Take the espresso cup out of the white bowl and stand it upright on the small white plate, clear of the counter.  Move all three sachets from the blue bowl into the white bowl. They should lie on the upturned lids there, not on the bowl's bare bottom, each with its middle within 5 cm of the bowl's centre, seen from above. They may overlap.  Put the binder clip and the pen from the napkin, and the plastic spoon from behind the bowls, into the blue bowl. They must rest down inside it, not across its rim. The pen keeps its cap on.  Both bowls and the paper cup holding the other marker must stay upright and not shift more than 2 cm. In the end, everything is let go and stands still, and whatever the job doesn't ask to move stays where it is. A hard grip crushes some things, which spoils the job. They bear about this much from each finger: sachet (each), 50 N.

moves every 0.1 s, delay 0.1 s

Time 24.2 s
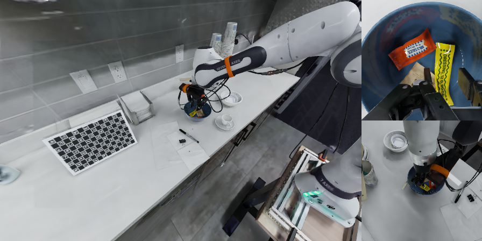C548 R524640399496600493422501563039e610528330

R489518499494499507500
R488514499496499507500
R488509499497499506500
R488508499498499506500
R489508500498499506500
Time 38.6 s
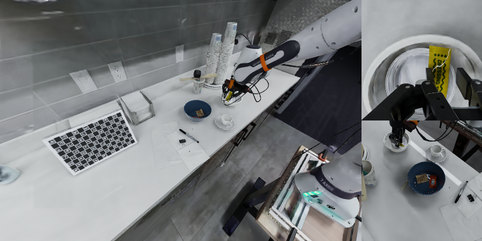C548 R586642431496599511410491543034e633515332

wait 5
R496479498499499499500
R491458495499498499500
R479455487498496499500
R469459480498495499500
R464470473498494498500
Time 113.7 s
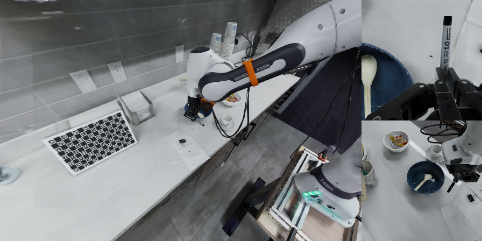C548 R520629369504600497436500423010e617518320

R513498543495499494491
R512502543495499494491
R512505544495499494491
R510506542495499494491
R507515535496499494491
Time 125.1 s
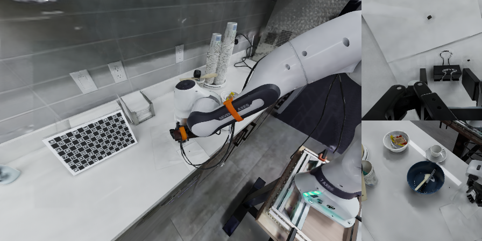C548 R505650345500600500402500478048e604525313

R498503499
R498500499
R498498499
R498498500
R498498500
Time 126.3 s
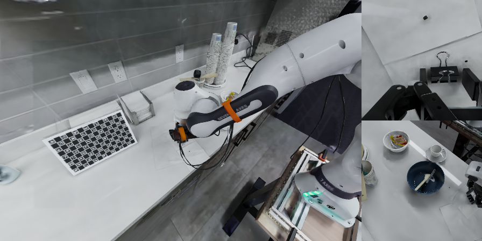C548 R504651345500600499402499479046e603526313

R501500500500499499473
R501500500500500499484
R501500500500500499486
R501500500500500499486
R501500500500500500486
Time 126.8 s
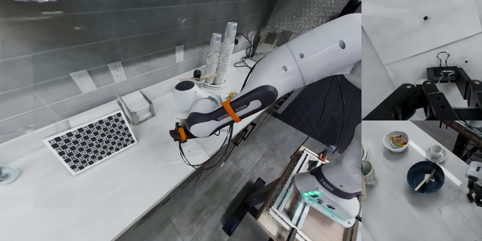C548 R504651345500600499402500479032e603526313

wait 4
R502488503500503500490
R503477505500506500490
R506468510500513500490
R509462512500520500490
R512462515500524500490
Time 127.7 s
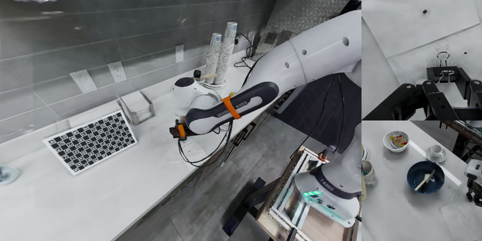C548 R504647347500600500401500484032e604525313

R514464517500526500490
R515468518500527500490
R516470519500528500490
R512479511500521500490
R509486504500513500490
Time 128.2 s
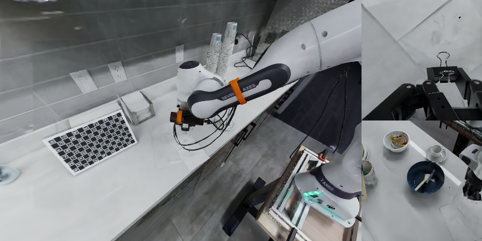C548 R508636356500600500401500513032e608521312

R505492497499507500490
R504496494499505499490
R504496494499504499490
R504496495500504500490
R503496497
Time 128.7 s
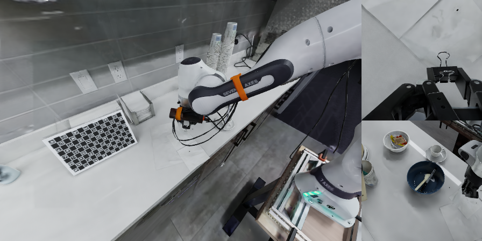C548 R509634357500600500402500520032e609520312

R503496498
R504497498
R504499499
R503500499
R502501500
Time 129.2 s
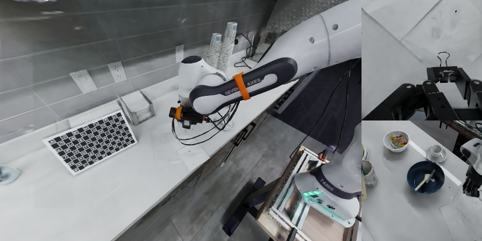C548 R510633356500600500402500522032e610519312

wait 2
R498501501
R498500501
R498500501
R498500501
R498500501
R498500501
R498500501
R498500501
hold
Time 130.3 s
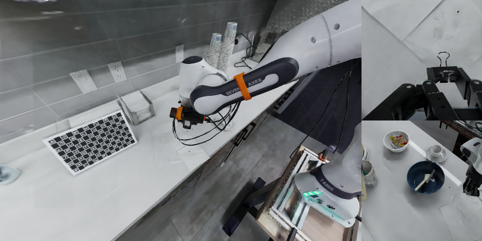C548 R510633356500600500402500522032e611519312

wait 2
R505486512501503499490
R511472523502507498490
R518472534503509498490
R524477540503510497490
R527487541503509496490
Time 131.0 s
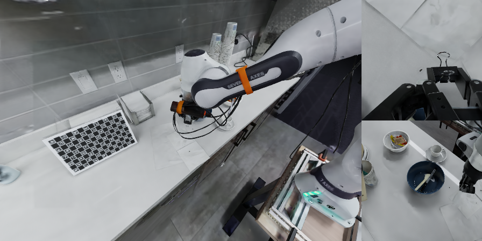C548 R513627364499600502404498529032e613518312

R528496542503509495490
R528500543503509495490
R527501542503509495490
R527501543503509495490
R527501544503509495490
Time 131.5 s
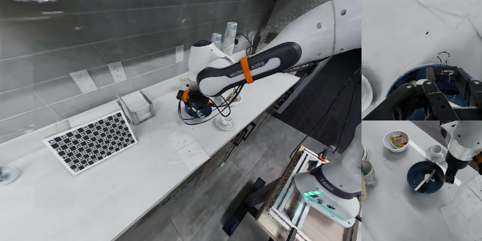C548 R522625380501600506408499539032e615517315

R525502543503509495490
R524503544504509495490
R523504546504509495490
R522505545504508495490
R519516542503509495490
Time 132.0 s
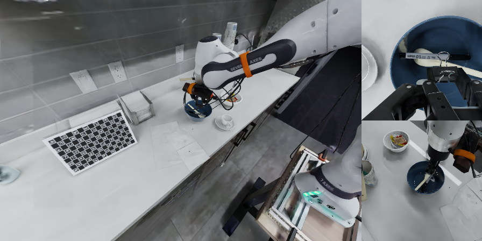C548 R531625395504600509413499548032e615518318

R517527538503509495490
R513533533503509495490
R506540524504508496490
R501540517504507497490
R498537512504505497490
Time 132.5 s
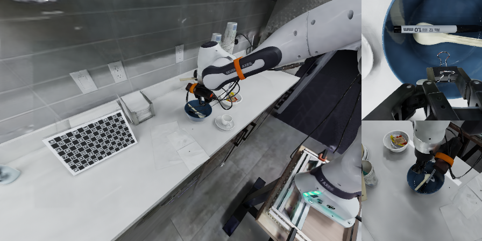C548 R536635403508599510418501557032e613521322

R498532509504504497490
R498524508503503497490
R497519507503502498490
R497515507502501498490
R497514507
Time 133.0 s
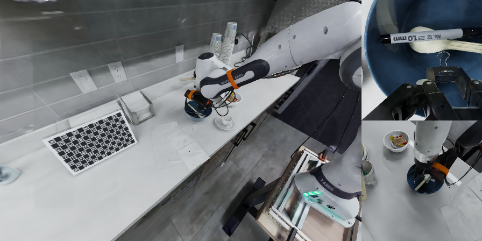C548 R536644404509599512420500560032e609525323

R498514506
R497512506
R497512506
R497513506
R497512506
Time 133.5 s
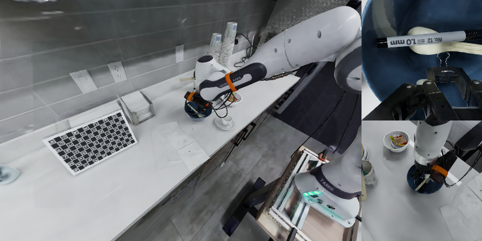C548 R536646404510599512420501560032e608527324

R497510506
R497508506
R497506505
R497505505
R498505505
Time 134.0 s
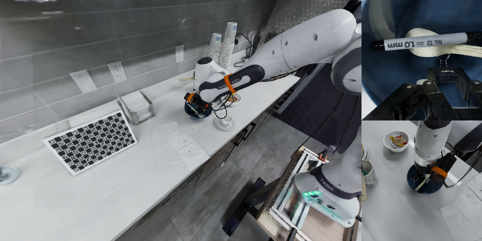C548 R536648405510599512420501560032e607528324

R499504504
R499503502
hold
hold
hold
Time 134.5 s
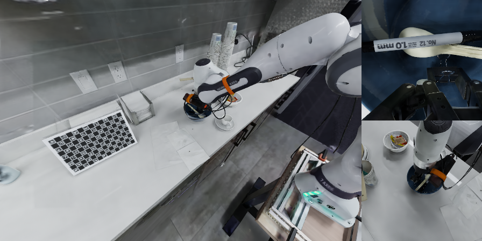C548 R535649406511598514420500560032e606529325

R502500499
R502500498
R502500498
R502500498
R502500498
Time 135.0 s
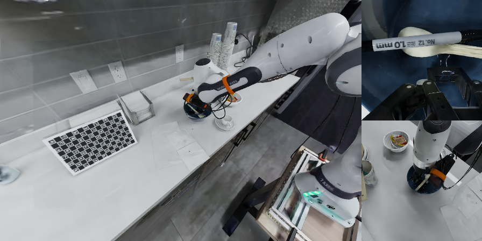C548 R535649406511599513420501561032e606529325

R502500498
R502500498
R502500498
R502500498
R502500498
R502500498
R502500498
R501500498
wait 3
R501500499500500500519
R500499499500500500519
R500499499500500500519
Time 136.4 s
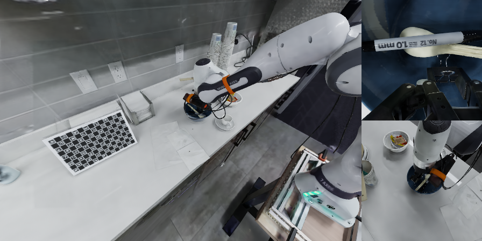C548 R536649406511599513421501561036e606529325

R499498501501500501510
R499497502
R498497502
R499497502
R499497502
R499498502
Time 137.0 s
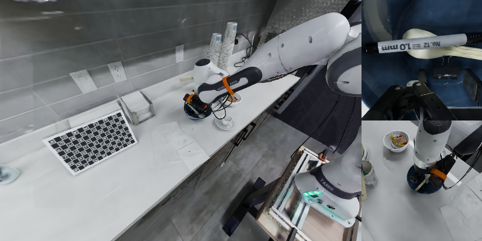C548 R536649405511599513420501561051e606529325

hold
hold
R499480500
R498459498
R497439496
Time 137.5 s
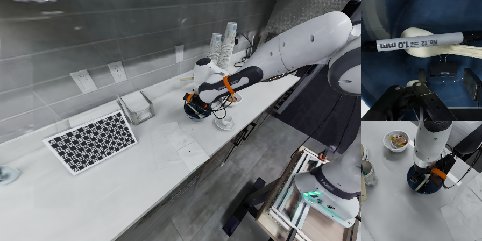C548 R535647406510599514420500560051e607527324

R498427493
R498422492
R498423492
R499448494
R499472497
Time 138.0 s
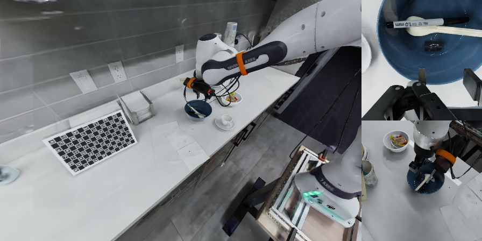C548 R534619404508599514420498560051e615519320

R499492499499501497500
R499503500499501497500
R498505501499501497500
R498504501499501497500
R497503502
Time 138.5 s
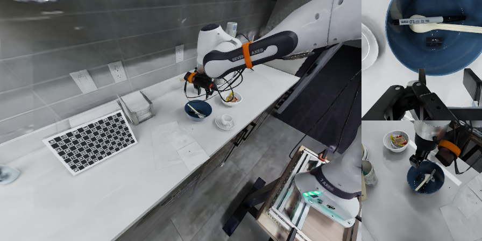C548 R535617403509599513421499561051e616517319

R496501502
R496500502
R497499501
hold
hold
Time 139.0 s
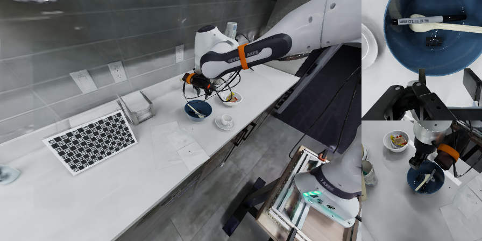C548 R534617404511598514421501561051e614519319

hold
hold
R500500498
R500500498
R500500498
R500500498
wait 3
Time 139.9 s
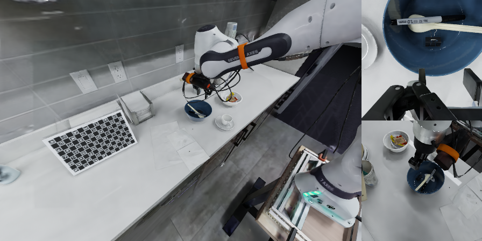C548 R534617404511598513421501561051e614519319

hold
hold
hold
hold
hold
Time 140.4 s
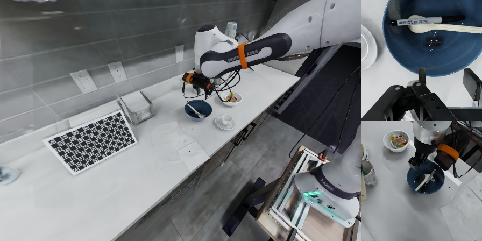C548 R534617404511599513421501561051e614519319

hold
hold
hold
hold
hold
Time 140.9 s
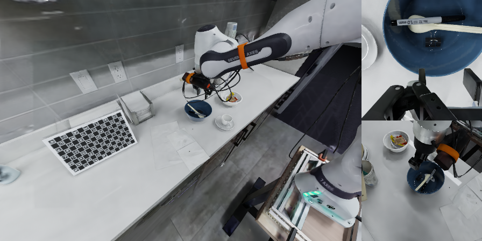C548 R534617404511599513421501561051e614519319

hold
hold
hold
hold
hold
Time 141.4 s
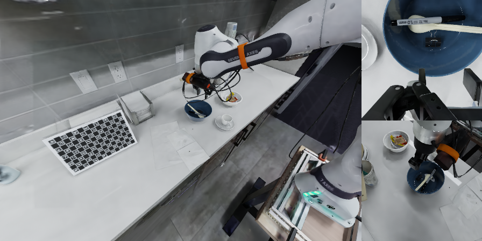C548 R534617404511599513421501561051e614519319

done
